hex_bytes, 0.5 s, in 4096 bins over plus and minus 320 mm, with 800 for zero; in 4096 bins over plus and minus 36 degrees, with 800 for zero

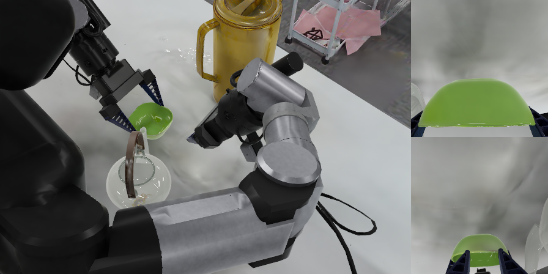R -23 848 692, -45 84 30, -55 0 -83, 28. L -131 886 769, 56 73 -39, 57 0 82, 92. Camera 946, 0 78 63, 100 0 0

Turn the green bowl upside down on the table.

800800800800800800B9A7DF81F7B179890F991267
